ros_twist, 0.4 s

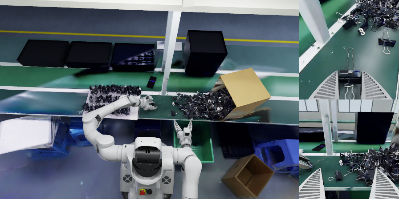R 332 -266 169, 93 -1 -38, -1 -100 2, 119. L 528 -39 41, 30 -57 -76, -89 -46 0, 51. Camera -164 -5 1422, 48 1 -88, 4 -100 1

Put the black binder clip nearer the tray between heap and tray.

right_twist: {linear: {x: 0.000, y: 0.000, z: 0.000}, angular: {x: 0.00, y: 0.00, z: 0.00}}
right_gripper: {position: 0.119}
left_twist: {linear: {x: 0.001, y: 0.008, z: -0.017}, angular: {x: 0.00, y: 0.00, z: 0.00}}
left_gripper: {position: 0.010}
